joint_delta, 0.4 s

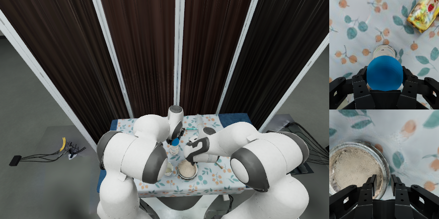R joints 15 8 8 -154 23 158 -80, 358 -85 55, -10 14 -99, 58 -80 -17, 26. L joints -29 9 6 -134 -1 144 -101, 472 49 133, -1 1 -100, 55 -83 -1, 53. Camera -96 75 1107, 66 4 -75, 2 -100 -3

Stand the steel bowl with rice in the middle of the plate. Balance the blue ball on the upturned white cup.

R479446474486433462511499 L500502500500500502500501
